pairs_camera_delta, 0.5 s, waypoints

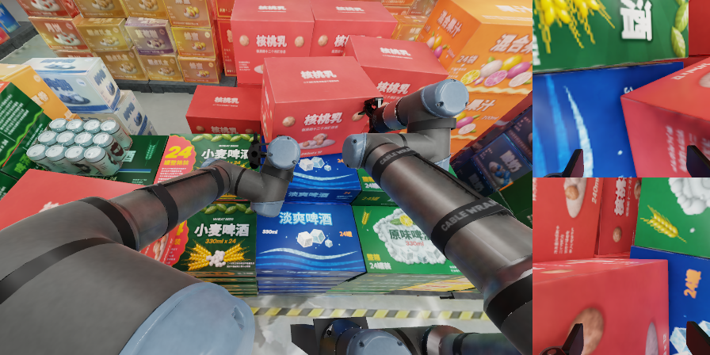R 330 -173 720, -10 -5 99, 9 99 6, 87. L 47 -72 774, 2 -5 100, 6 -100 -5, 87. Camera 1671, 2 -56 -83

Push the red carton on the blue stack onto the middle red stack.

R: position x=+0 y=+11 z=-8 rotation rx=+0.0 ry=+0.1 rz=+0.0 | L: position x=-20 y=-10 z=-84 rotation rx=-5.5 ry=-0.2 rz=-19.3 grip=+1
